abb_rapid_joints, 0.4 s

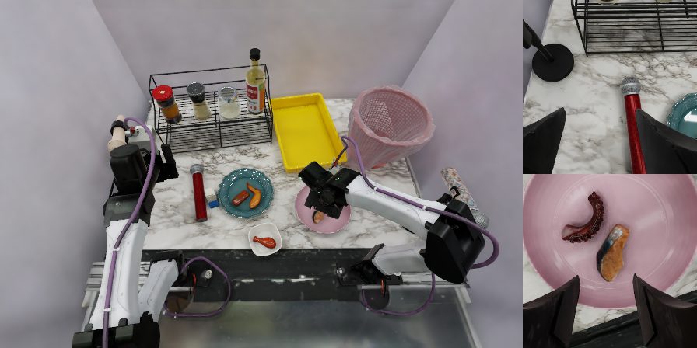R joints 42 80 52 -53 21 67, 199 -162 67, 34 -17 -93, -44 -90 0, 60. L joints 7 46 47 -27 0 0, 284 343 229, 89 11 -44, 13 -99 0, 72. Camera -113 44 852, 49 -1 -87, -1 -100 0
T_ROB_R: MoveAbsJ [42.1,80.4,51.9,-52.6,21.0,66.5], vmax, fine, tool0;
T_ROB_R: g_MoveTo 60.0;
T_ROB_L: MoveAbsJ [6.9,46.3,47.2,-26.7,0.0,0.1], vmax, fine, tool0;
T_ROB_L: g_MoveTo 72.4;

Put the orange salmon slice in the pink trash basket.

T_ROB_R: MoveAbsJ [40.8,82.2,45.0,-43.0,20.1,61.6], vmax, fine, tool0;
T_ROB_R: g_MoveTo 59.3;
T_ROB_L: g_MoveTo 73.1;
